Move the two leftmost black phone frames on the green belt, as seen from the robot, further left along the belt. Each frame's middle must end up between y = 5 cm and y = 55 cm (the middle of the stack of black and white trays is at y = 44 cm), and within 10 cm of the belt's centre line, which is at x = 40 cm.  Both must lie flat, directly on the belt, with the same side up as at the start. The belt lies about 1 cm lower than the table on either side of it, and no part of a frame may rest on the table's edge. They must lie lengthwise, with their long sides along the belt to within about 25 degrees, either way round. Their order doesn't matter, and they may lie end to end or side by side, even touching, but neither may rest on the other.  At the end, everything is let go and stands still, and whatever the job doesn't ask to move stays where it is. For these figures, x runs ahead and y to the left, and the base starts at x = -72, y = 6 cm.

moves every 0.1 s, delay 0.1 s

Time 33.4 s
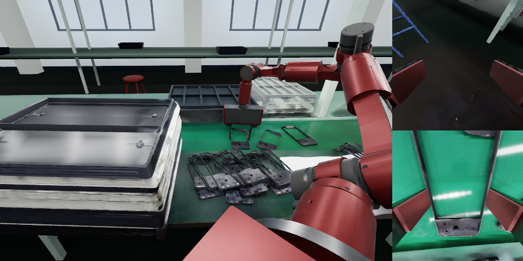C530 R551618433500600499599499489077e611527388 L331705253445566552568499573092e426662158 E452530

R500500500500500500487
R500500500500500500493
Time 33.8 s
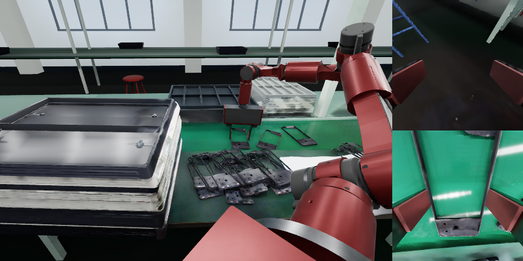C530 R551618433500600499599499489077e611527388 L331705253445566552568499573092e426662158 E452530

R500488500
R500486500
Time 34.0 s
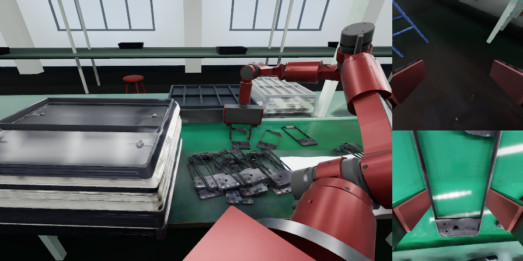C530 R551617433501600499599499489077e611527388 L331705253445566552568499573092e426662158 E452530

R500486500
R500486501
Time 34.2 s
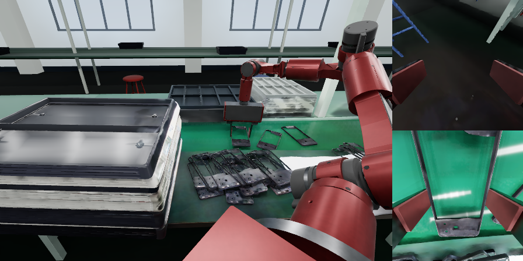C530 R551614433501600499599499489077e612526388 L331705253445566552568499573092e426662158 E452530

R500490500
R499496500
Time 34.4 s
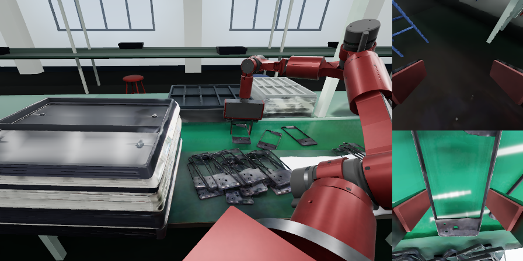C530 R551611434501600499599499489077e612525387 L331705253445566552568499573092e426662158 E452530

hold
hold
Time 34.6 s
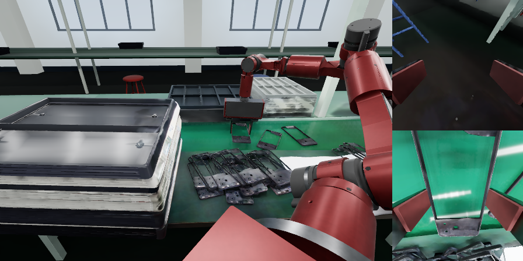C530 R551610434500600499599499489077e612525387 L331705253445566552568499573092e426662158 E452530

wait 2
R500500500500499500490e501500500
R499499501500497500490e499499500
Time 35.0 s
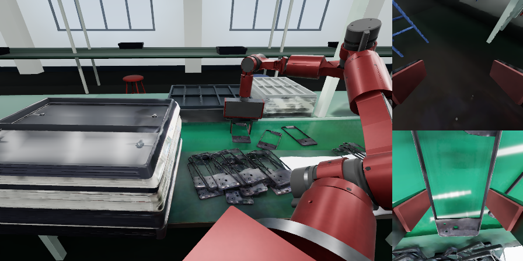C530 R551610434500600499599500489077e611525387 L331705253445566552568499573092e426662158 E452530

R496499503500494500490e496497501
R494498504500491500490e492496502
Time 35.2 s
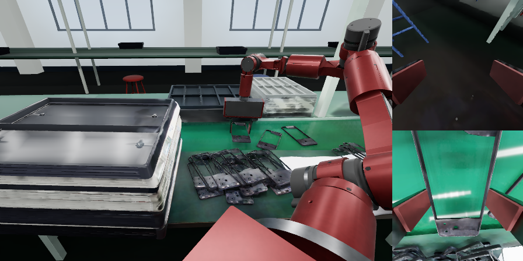C530 R551610434500600499600500492077e611525387 L331705253445566552568499573092e426662158 E452530

R493498504500489500490e490494503
R491498505500487499490e487493504
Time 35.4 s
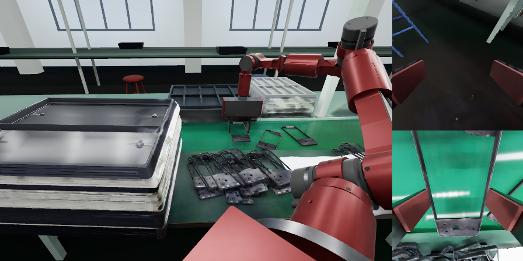C530 R549609435500600499600500500077e609524388 L331705253445566552568499573092e426662158 E452530

R489497506500485499490e483493505
R487497506499483499490e482493505
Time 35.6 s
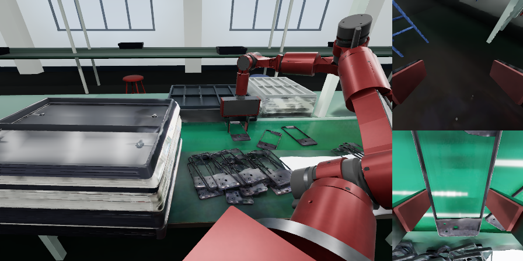C530 R547609436501600499599499511077e606522389 L331705253445566552568499573092e426662158 E452530

R485498507499481499490e479493506
R483498508499479500490e478493505
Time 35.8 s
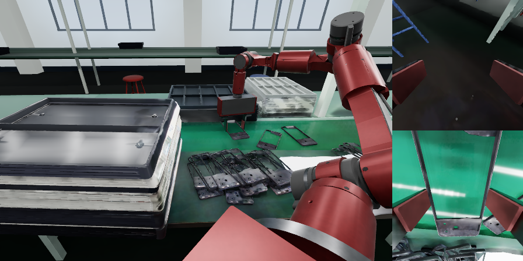C530 R544608438502600499597499525077e602521390 L331705253445566552568499573092e426662158 E452530

R481498508500478500490e477493505
R480499507500478499490e475494505
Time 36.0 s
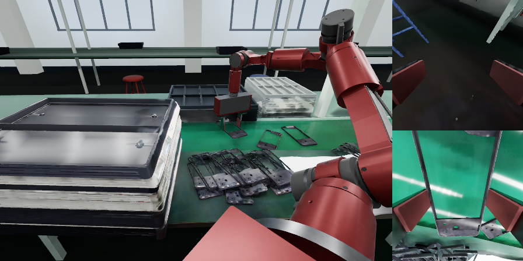C530 R540607439501600498591499541077e597519391 L331705253445566552568499573092e426662158 E452530

R478499507499477499490e473495506
R477499507500477500490e473496505
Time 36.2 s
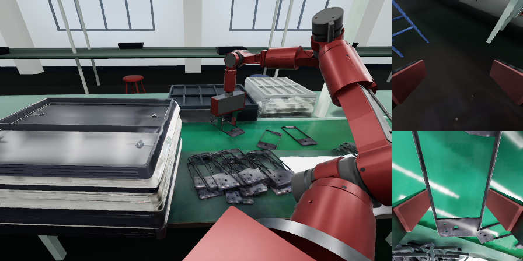C530 R536607441503600499583499556077e592518392 L331705253445566552568499573092e426662158 E452530

R476501507500477500490e474496504
R474501506500476500490e472498505
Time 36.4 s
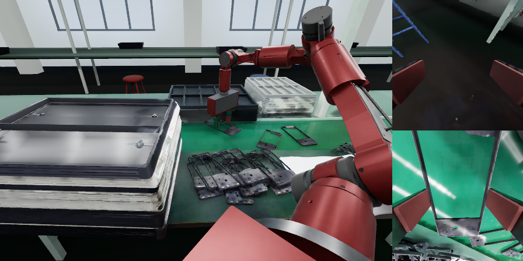C530 R530607443502600499571499570077e586517393 L331705253445566552568499573092e426662158 E452530

R475502505500477500490e473499504
R475502504499478500490e473499503
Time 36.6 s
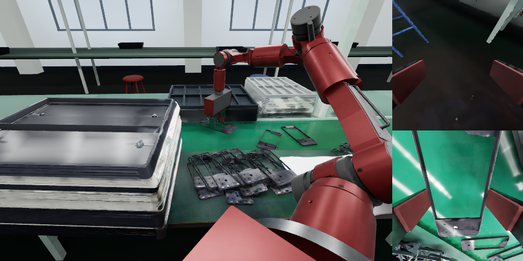C530 R525607444502600499557499582077e580516394 L331705253445566552568499573092e426662158 E452530

R474502504499478500490e474500503
R476503503500479501490e477501502
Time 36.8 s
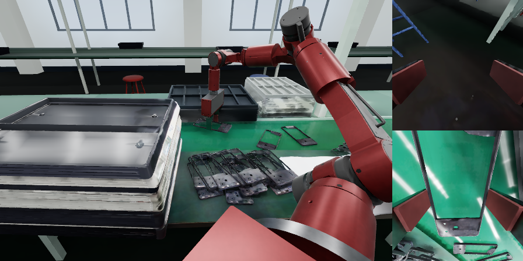C530 R519607445502600499542500591077e574516395 L331705253445566552568499573092e426662158 E452530

R477503502500481501490e480501501
R479503501500483500490e480502502
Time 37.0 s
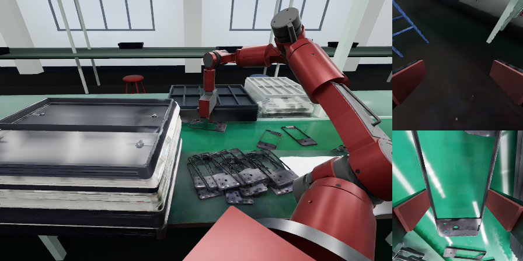C530 R514608446502600499527500596077e569517395 L331705253445566552568499573092e426662158 E452530

R481503501500485500490e483502501
R484503500500487501490e486502501
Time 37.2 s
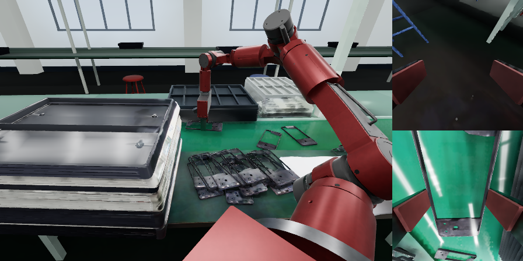C530 R510609446502600500514500599077e565517395 L331705253445566552568499573092e426662158 E452530

R487503500500490501490e489501500
R490502500500493500490e491502500
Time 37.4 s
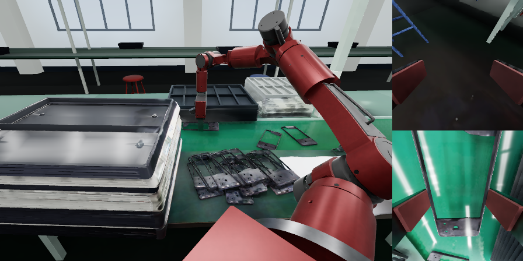C530 R506609446501600500505500600077e562517396 L331705253445566552568499573092e426662158 E452530

R495501500500496500490e495501500
Re499500500
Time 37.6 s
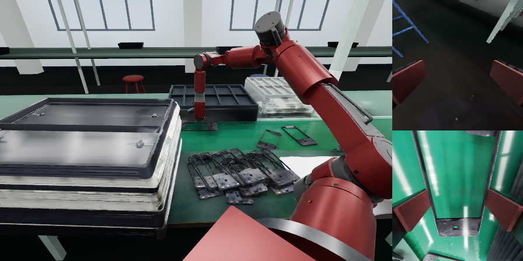C530 R505610446501600500501500600077e561518396 L331705253445566552568499573092e426662158 E452530

hold
hold
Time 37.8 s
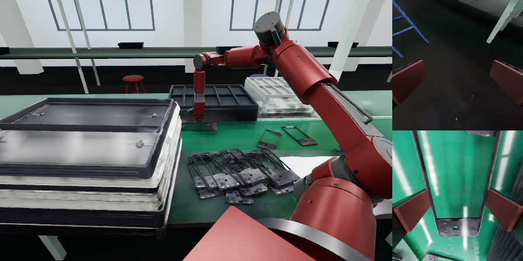C530 R504610446501600500500500600077e560518396 L331705253445566552568499573092e426662158 E452530

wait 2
R499506499
R498512499500499500490
R499510499
